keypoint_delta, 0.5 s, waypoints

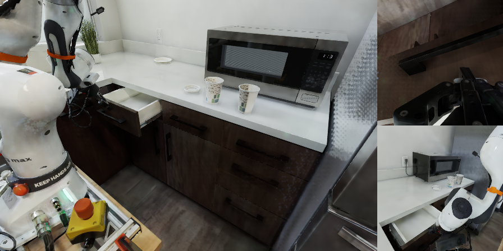R -418 474 886, 41 88 25, -51 -1 86, 0. Camera 405, 1 55 84, 100 -2 0

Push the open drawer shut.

R545514574518473546512473542
